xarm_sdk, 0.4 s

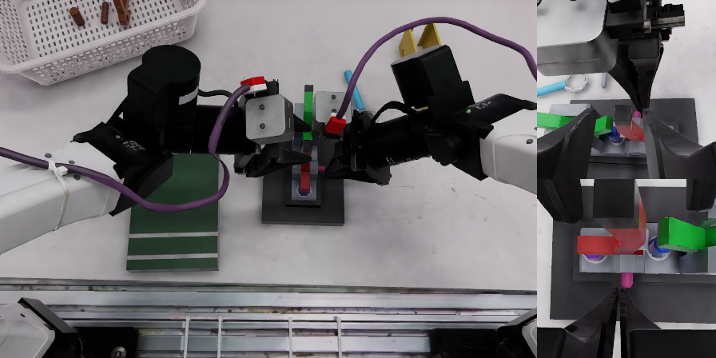R 249 -67 64, 0 79 -61, 100 -2 -2, 3. L 256 -22 147, 7 -97 -24, -98 -3 -17, 38. Camera -3 17 690, 36 1 -93, 1 -100 -1
right.set_servo_cartesian([249.0, -67.1, 63.7, -177.8, -52.5, 87.1])
right.set_gripper_position(27)
left.set_servo_cartesian([255.9, -21.8, 147.1, -144.0, -72.9, -123.1])
left.set_gripper_position(388)

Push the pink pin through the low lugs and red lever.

right.set_servo_cartesian([255.9, -53.1, 68.4, -179.9, -52.8, 88.4])
right.set_gripper_position(15)
left.set_servo_cartesian([258.3, 16.1, 150.4, -149.0, -74.1, -117.2])
left.set_gripper_position(385)
